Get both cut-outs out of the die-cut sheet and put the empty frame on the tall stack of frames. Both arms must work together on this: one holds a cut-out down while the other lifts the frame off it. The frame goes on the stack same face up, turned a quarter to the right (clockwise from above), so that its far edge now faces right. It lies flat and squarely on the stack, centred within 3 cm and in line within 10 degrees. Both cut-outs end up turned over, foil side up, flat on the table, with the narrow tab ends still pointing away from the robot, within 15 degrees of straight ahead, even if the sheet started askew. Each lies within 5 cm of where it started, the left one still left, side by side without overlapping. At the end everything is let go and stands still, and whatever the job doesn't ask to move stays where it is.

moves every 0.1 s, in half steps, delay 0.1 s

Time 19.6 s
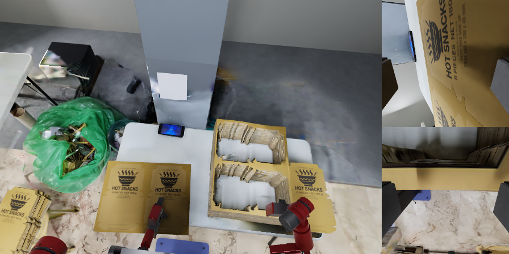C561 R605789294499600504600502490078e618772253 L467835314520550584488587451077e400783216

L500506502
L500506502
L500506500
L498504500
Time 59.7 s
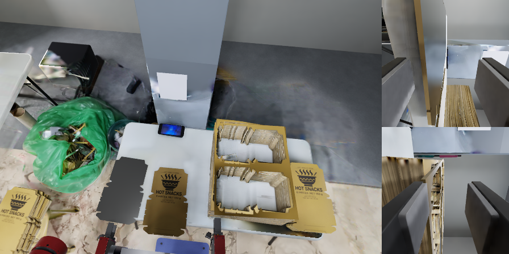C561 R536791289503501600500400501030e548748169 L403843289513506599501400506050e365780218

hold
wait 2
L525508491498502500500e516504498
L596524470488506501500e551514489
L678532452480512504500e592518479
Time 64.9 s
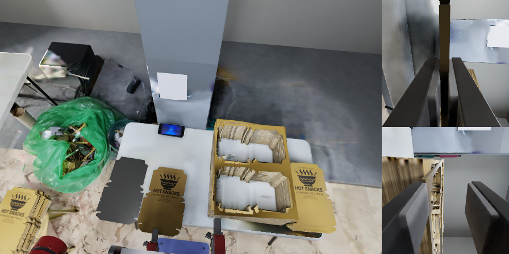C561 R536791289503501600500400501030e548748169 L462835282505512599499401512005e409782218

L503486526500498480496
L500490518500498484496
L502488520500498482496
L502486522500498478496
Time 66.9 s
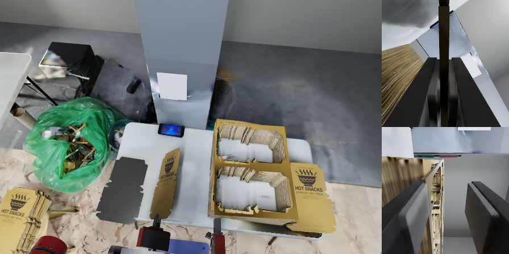C561 R536791289503501600500400501030e548748169 L465820298510508599417445513005e400784219

L506490499496502464496e496496482
L502492498494500464496
L504496500494500464496
L506496499494502464496
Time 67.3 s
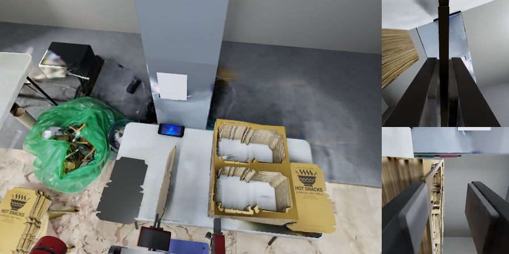C561 R536791289503501600500400501030e548748169 L466818298512508599405471514005e399784216

L504496500494502464496
L504498500494502464496
L506502501494502464496e499498492
L506502501494500464496e503496492
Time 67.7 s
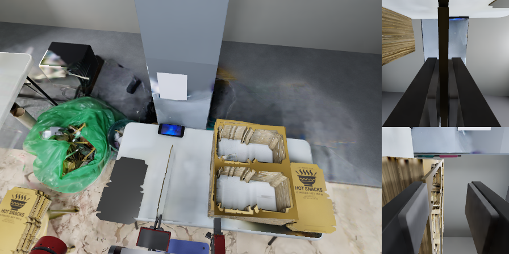C561 R536791289503501600500400501030e548748169 L467818297516508598401499516005e397784217

L502506500494500464496
L504506500494502464496
L504508500495502466496
L506510499494500464496
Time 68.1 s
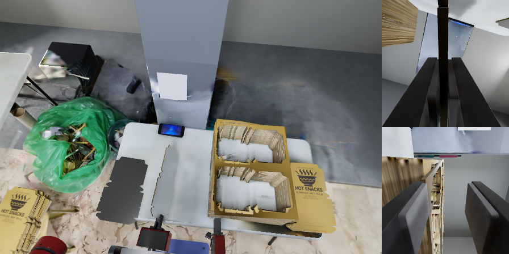C561 R536791289503501600500400501030e548748169 L468819297519508598406531516005e396784217

L506510501492500465496e506500499
L506510501492502465496e504498498
L502516500492500465496
L504516500491500467496
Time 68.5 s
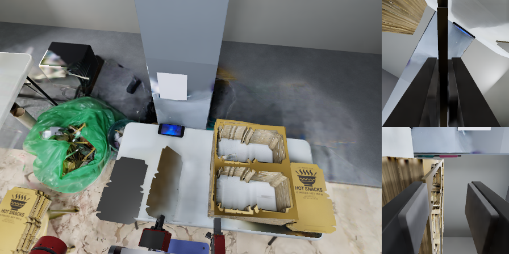C561 R536791289503501600500400501030e548748169 L469822297522507597419556514005e397784219

L504516502491500467496
L504518500490500465496
L504520498490500465496
L504520496491500467496
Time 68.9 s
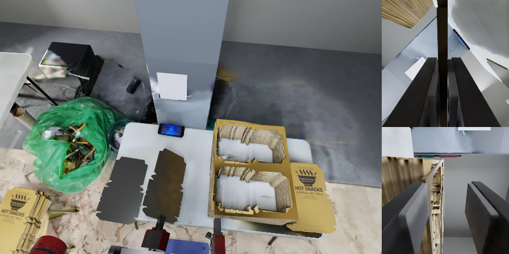C561 R536791289503501600500400501030e548748169 L470826297524508597437577509005e397785221

L503520494489500467496e508500501
L503522492488498465496e510498501
L501524490490498465496
L501522490491498467496
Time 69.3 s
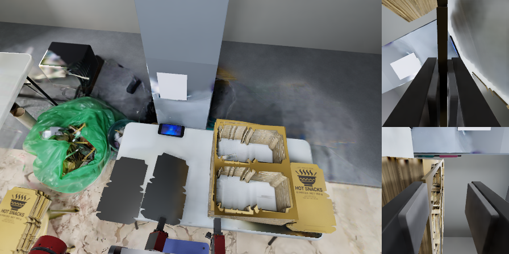C561 R536791289503501600500400501030e548748169 L471831295525510596460592501005e399785222

L501514494494498482496
L501514494494498482496
L501520490491498471496
L501514492494500480496
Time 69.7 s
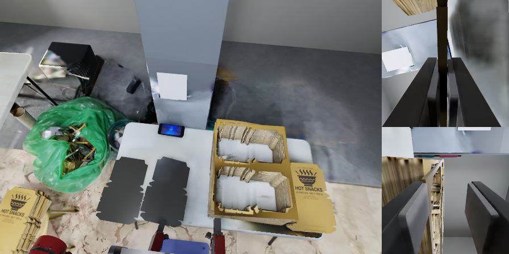C561 R536791289503501600500400501030e548748169 L471835292526511596479598495005e401785225

L501514492496498480496
L499520488493496473496
L501514492494498480496
L502516498493500495496
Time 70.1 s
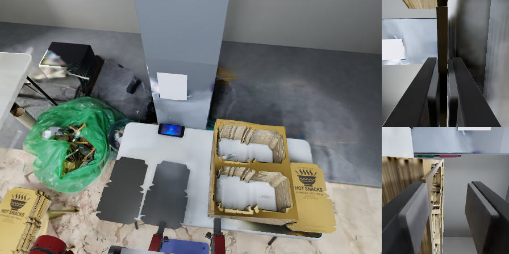C561 R536791289503501600500400501030e548748169 L470839290526510596496599490005e404785227

L500524502492500501496
L500528502490500503496
L500528500490500503495
L498528500490500505494
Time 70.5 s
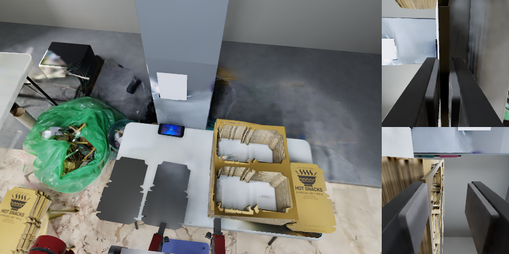C561 R536791289503501600500400501030e548748169 L471843290527516595496599485006e405785228

L498530500488500505494
L500524500488500503493
L500514500494500503514
L498504498498498502513
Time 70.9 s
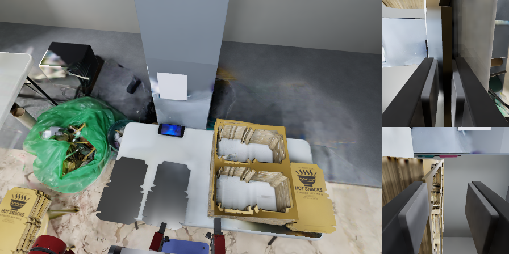C561 R536791289503501600500400501030e548748169 L471848290526523594494597477009e405785228

L500500500500498500506
hold
hold
hold
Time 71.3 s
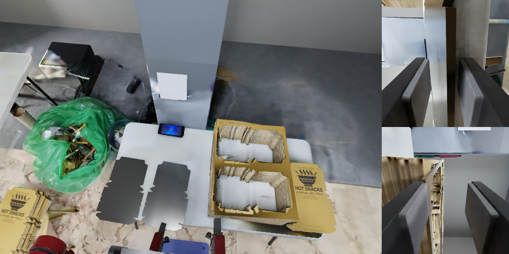C561 R536791289503501600500400501030e548748169 L471849290525524594493597477022e406785228

L497498492500500500507
L494498482500500500507
L494498479
L494496482500500500507
